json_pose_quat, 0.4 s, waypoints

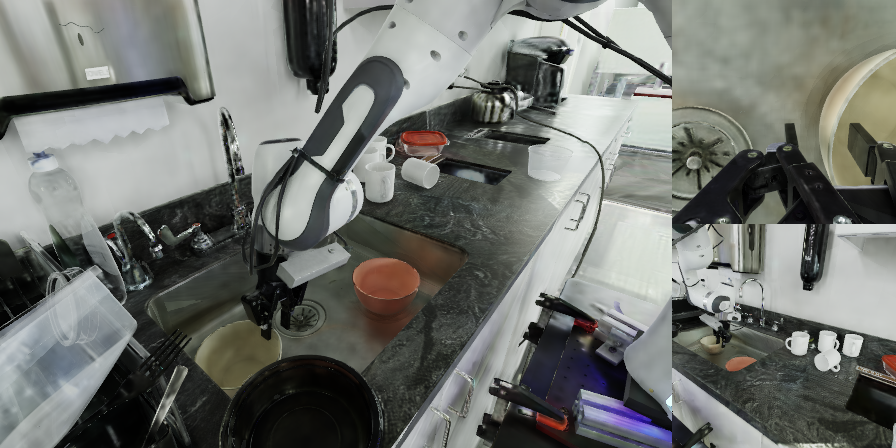R 566 284 74, -3 20 -98, 2 98 20, 41. Camera 152 579 570, 57 -66 -49, -76 -64 -3
{"arm": {"position": [0.566, 0.284, 0.074], "rotation": [0.015, -0.007, -0.995, -0.101], "gripper": 0.041}}

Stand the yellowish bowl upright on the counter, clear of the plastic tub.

{"arm": {"position": [0.571, 0.288, 0.064], "rotation": [0.003, -0.013, -0.995, -0.103], "gripper": 0.042}}
